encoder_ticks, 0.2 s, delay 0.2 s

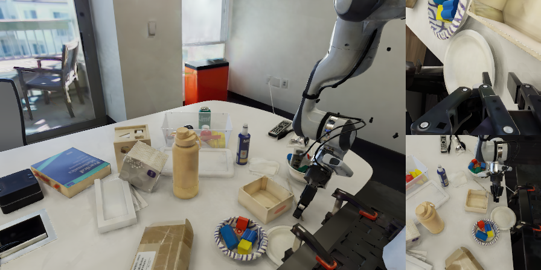R joints -30 51 -8 -125 50 122 74, 300 -99 44, -8 78 -62, 30 -57 -76, 26. Camera 44 529 639, 66 -59 -47, -65 -76 2
1706,2629,1959,623,2615,3433,2890,26

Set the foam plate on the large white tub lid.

1712,2631,1972,606,2632,3457,2876,26
